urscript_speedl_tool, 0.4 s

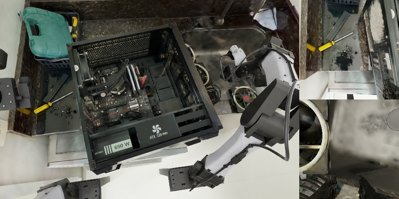R 382 664 377, -23 93 28, 94 14 31, 27. L -301 434 173, -3 89 45, 99 -3 13, 94. Camera 739, 7 93 36, 100 -8 0

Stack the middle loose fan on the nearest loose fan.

speedl(in_tool([0.031, -0.048, 0.050, 0.03, 0.10, -0.02]), a=5) # right
rq_move(180) # right
speedl(in_tool([0.000, 0.000, 0.000, 0.00, 0.00, 0.00]), a=5) # left
rq_move(0) # left
